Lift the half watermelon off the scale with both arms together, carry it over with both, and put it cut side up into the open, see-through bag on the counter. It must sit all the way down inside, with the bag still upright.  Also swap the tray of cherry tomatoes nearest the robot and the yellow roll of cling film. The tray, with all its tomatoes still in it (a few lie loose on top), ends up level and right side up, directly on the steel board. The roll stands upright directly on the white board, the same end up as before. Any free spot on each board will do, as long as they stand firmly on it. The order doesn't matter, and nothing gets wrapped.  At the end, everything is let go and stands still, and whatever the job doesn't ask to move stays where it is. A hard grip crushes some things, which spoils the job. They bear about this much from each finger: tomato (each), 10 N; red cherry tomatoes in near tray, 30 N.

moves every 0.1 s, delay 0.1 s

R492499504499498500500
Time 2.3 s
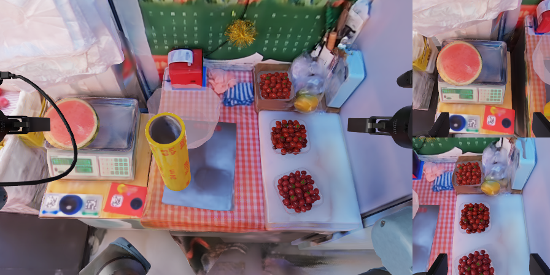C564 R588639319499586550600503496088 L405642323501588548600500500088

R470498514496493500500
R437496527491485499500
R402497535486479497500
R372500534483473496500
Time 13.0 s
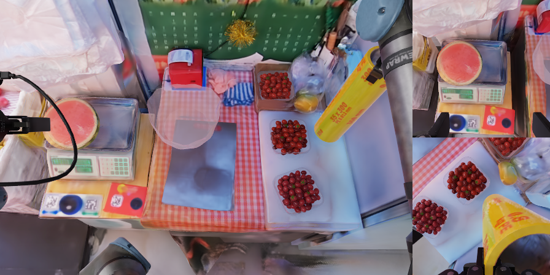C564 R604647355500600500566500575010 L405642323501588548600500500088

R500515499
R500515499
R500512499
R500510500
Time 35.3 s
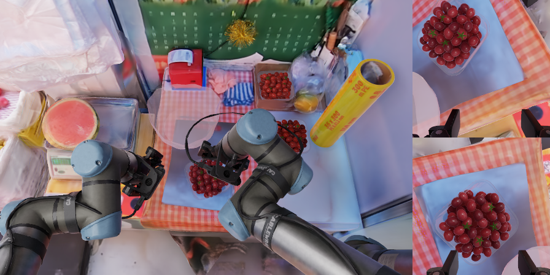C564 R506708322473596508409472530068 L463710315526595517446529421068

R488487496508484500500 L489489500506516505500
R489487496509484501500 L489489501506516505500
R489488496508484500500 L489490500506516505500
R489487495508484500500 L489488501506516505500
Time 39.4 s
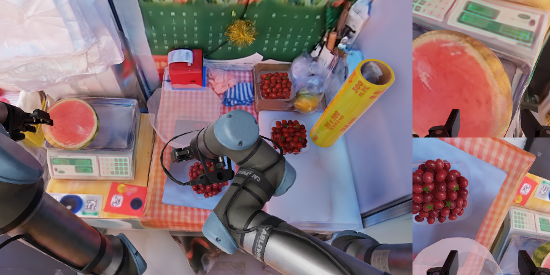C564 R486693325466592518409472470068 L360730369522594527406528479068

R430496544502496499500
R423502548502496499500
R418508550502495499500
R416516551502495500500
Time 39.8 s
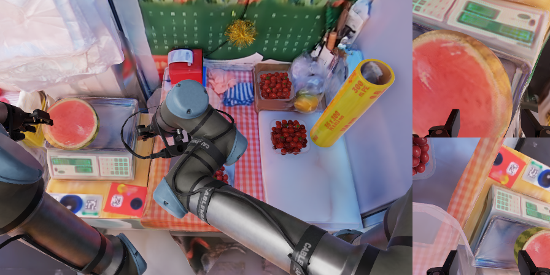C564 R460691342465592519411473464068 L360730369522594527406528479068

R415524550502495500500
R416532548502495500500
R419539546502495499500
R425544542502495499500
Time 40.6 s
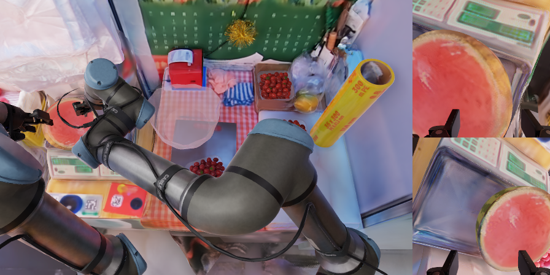C564 R406715375463591519415475453068 L360730369522594527406528479068

R468540516501497500500
R477532511
R487521506
R495511502
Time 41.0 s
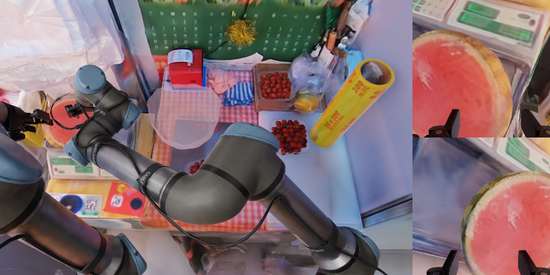C564 R395727381462590519417476450068 L360730369522594527406528479068

R500505500
R501504500
R501504500
R501504500
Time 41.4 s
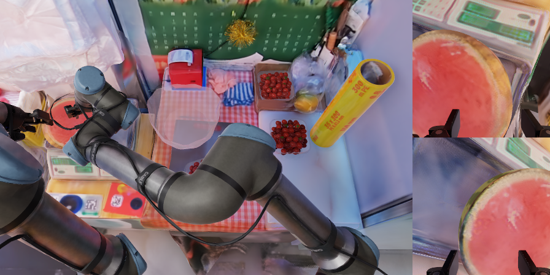C564 R394728382462590519417476450068 L360730369522594527406528479068

R501503500
hold
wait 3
R500506501 L502505502
R501511503 L503509503
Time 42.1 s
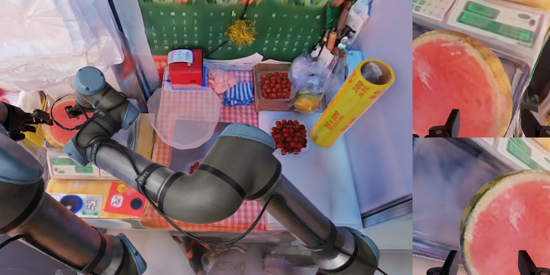C564 R394729382462591519417476450068 L360730370522594527406528479068

R500515505 L503514504
R499514506 L503515503
R497515506 L502517503500500501500
R496514506 L502517503
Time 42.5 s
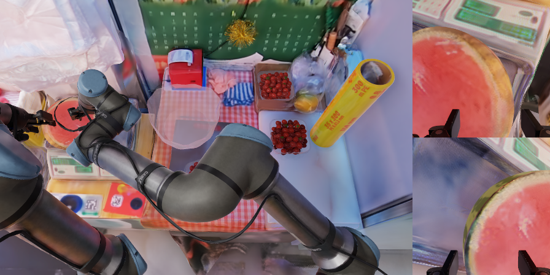C564 R395735383463591519417476450068 L360734371522594527406528479068

R494512504 L503515504
R492511502500499501500 L506513504
R493505500 L506508503
R494502499 L505504501
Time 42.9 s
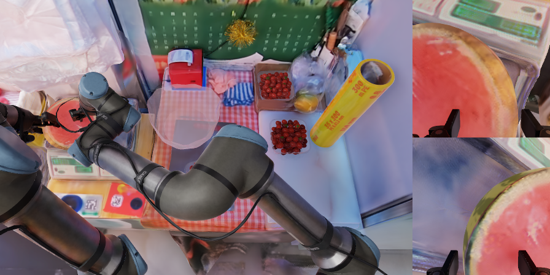C564 R393739385462591519417476450068 L361739373521594527406527479068

R496499498 L504501500
R496499497 L504501500
R496499496 L504500500
R496498496 L504500500
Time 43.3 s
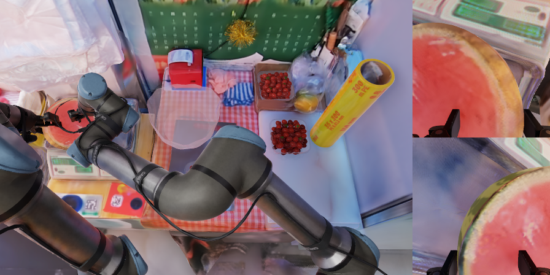C564 R392739384462591519417475449068 L362740373521594527406527479068

R495498496 L505500501
R494498495 L506500501
R493495495 L506499501
R492493495 L506498502
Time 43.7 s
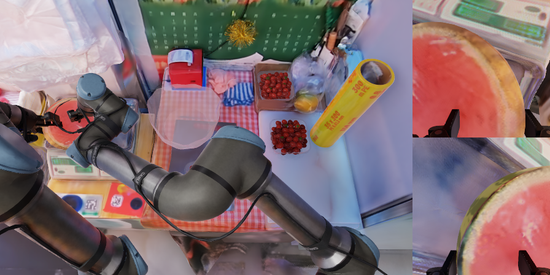C564 R391739384462591519417476450068 L362740373520594527406526478069

R492491494 L506495502
R491488494 L506493502
R491483493 L507487501
R492477492 L507483501
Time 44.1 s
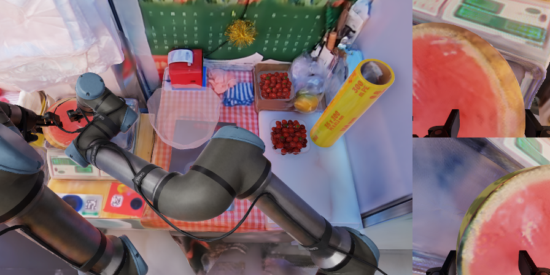C564 R392739384463591519417477450069 L363739373520594526406526478069

R492473491 L507479501
R493473491 L508479501
R493479492 L507486502
R492485493 L506492502
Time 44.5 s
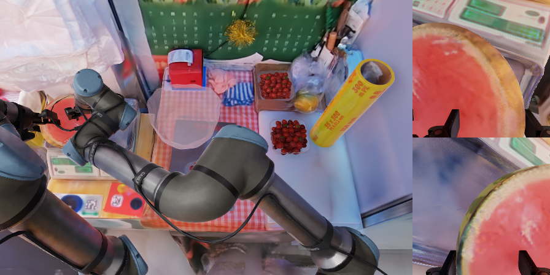C564 R392734383463591519416477450069 L363734372520594526406526478069

R491490494 L506497503
R491490494 L506497503
R491490494 L506497503
R491491494 L506497503
R491491494 L506497503
R491491494 L506497503
R491491494 L506497503
R491491494 L506497503
R491491494 L506497503
R491491494 L506497503
R491491494 L506497503
R493488493 L507494502
R495485492 L509491501
R498481491 L512487500
R501478492 L515485500
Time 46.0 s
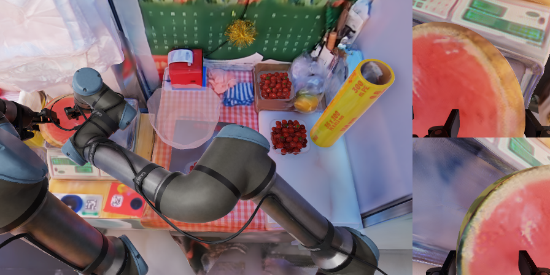C564 R393732382464591519416477450069 L364732371520594526406526478069

R502477492 L517484499
R503477493 L518484500
R503478493 L517486499
R504478493 L519485500
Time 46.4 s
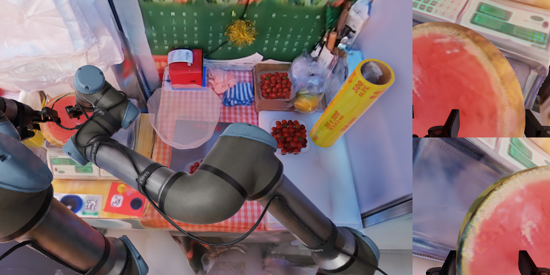C564 R396728381464591518416477450069 L367728370520594527406526478069

R504478493 L518486499
R504478493 L519486499
R505479493 L519487499
R506480493 L519487499
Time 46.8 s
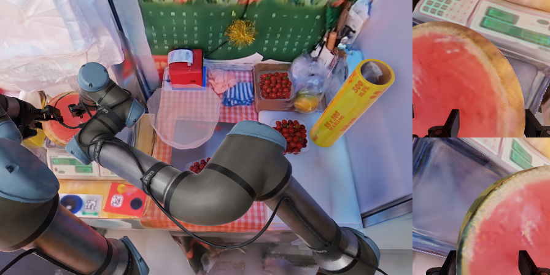C564 R400724380464591518416477450069 L371724369520594527406526478069

R506480493 L520487499
R505480493 L519488499
R506480493 L520488499
R506481493 L519488499
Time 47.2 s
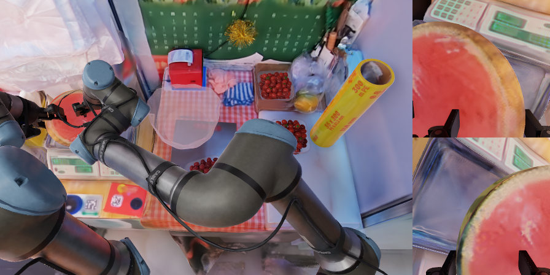C564 R405720378464591519416477450069 L376720368520594527406526478069

R506480494 L520487499
R505481494 L519487499
R506480494 L519488499
R506481494 L519488500
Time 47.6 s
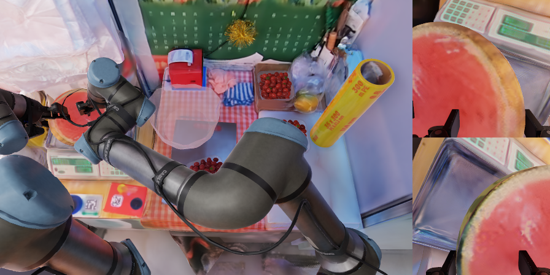C564 R410717377464591519416477450069 L381716366520594527406526478069

R506480494 L519487500
R506481494 L519487500
R506480494 L519487500
R506480495 L519487500
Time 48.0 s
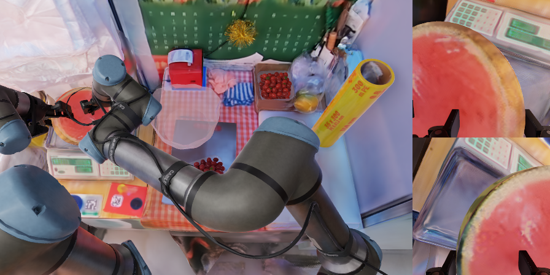C564 R414713376464591519416477450069 L385713366520594527406526478069

R506480495 L519487500
R506481495 L519487500
R506481495 L519487501
R506481496 L518486501
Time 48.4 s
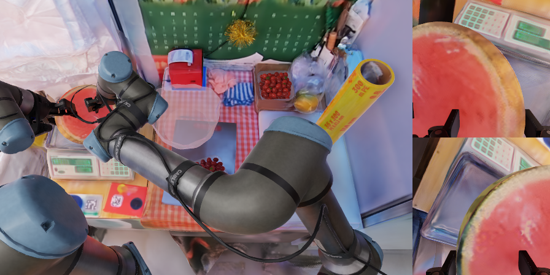C564 R419709376463591519416477450069 L390709365520594527406526478069

R506480496 L519486501
R506481496 L518486501
R506480495 L518485502
R506481495 L518485502
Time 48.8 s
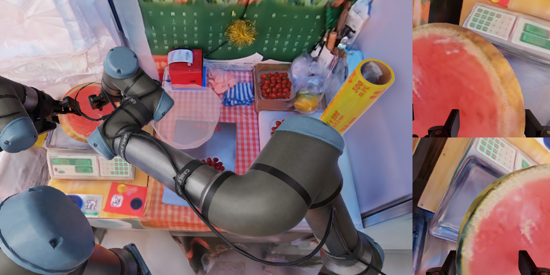C564 R423706376463591519416477450069 L394706364520594526406526478069

R506480496 L518484503
R506481496 L517485502
R506481496 L518485503
R506481496 L518485503
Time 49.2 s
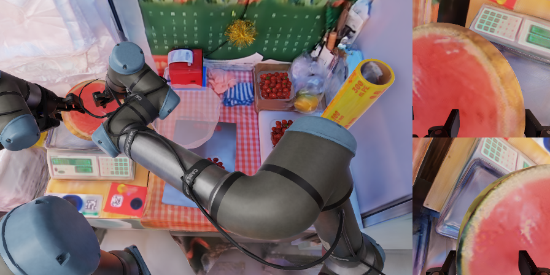C564 R427702376463591519417477450069 L399702364520594526406526478069

R506481497 L518485503
R506481496 L518485503
R507482497 L518485503
R507482497 L518485503
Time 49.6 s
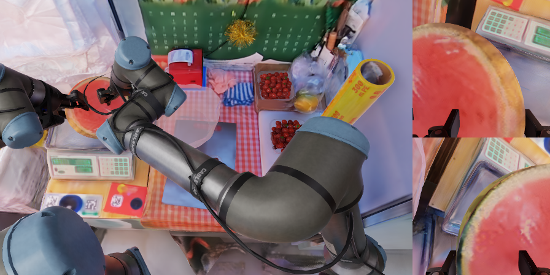C564 R432698376463591519417477450069 L403698364520594526406526478069

R507481497 L518485503
R507482497 L518485503
R506482497 L518485503
R507482497 L518485503
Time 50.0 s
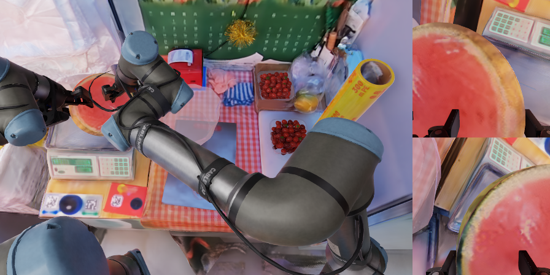C564 R436694376463591519417477450069 L407694365520594526406526478069

R507482497 L518485503
R507482497 L518485503
R507483498 L518485504
R507482498 L518486504
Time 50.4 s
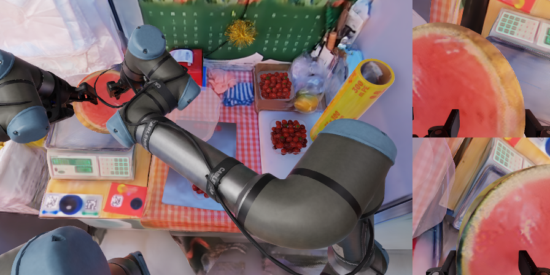C564 R441690376463591519417477450069 L412690365520594526406526478069

R506484498 L517487504
R506483498 L517487503
R506484498 L518486503
R506484498 L517486503
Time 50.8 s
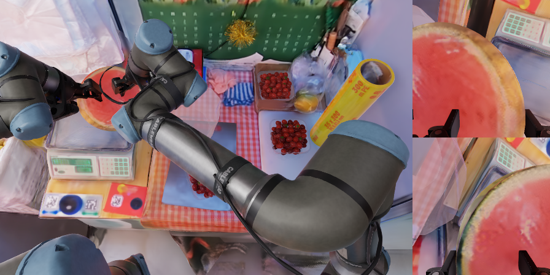C564 R445687377463591519417477450069 L416687365520594526406526478069

R501488497 L512490503
R497491496 L508494502
R495493496 L505496502
R494493496 L505496502
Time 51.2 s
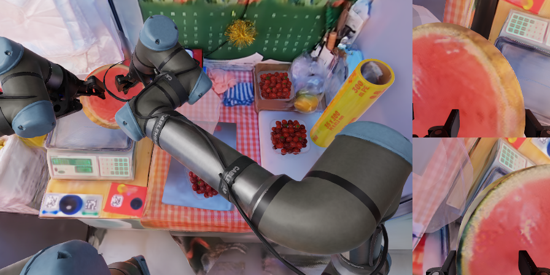C564 R448685377463591519417477450069 L419685366520594526406526478069

R494493496 L505496502
R494492496 L505496502
R494492496 L505497501
R494492496 L505497501
R494492496 L505497501
R494492496 L505497501
R494492496 L505497501
R494492496 L505497501
R494492496 L505497501
R496490497 L508495502
R499488498 L511493502
R504486499501498502500 L515490503500500500500
R506484499501497502500 L518487503500499500500
R508483500500496502500 L520486503
R507484500500497502500 L519488503501498499500
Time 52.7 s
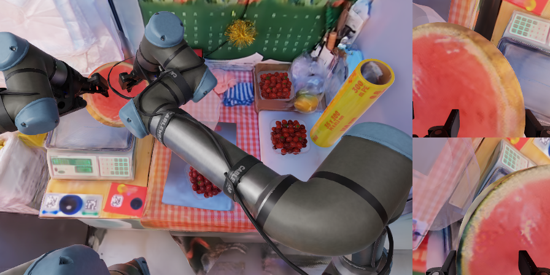C564 R451683378463591518417477449069 L422682366519595526406526477069

R507484500500497502500 L519488503
R508486500501497502500 L520489503501498499500
R509487500500496501500 L521489503501498500500
R508487501500496501500 L521490503
